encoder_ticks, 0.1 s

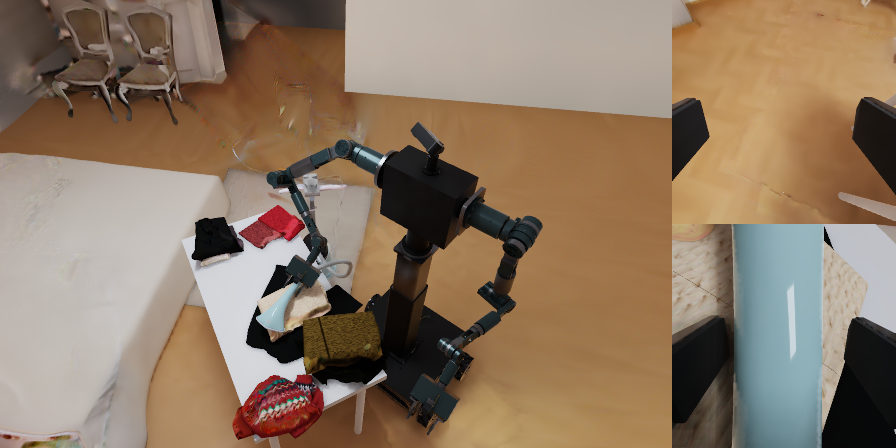R joints -53 45 -7 -99 -12 62 81, 443 -406 93, 68 -11 -73, 19 -93 32, 64. L joints -80 -89 103 -104 15 46 -19, 603 414 185, 75 1 -66, 1 -100 0, 80. Torso joints 252. Base. Head -29 49. Camera 1290 617 1845, -53 -47 -71, -66 75 0
1441,2564,1967,923,1913,2754,2972,64,1143,1035,3214,870,2223,2570,1837,80,252,0,0,2048,1723,2602

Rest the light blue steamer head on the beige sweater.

1441,2564,1967,923,1913,2754,2972,64,1143,1035,3214,870,2223,2570,1837,80,252,0,0,2048,1724,2601
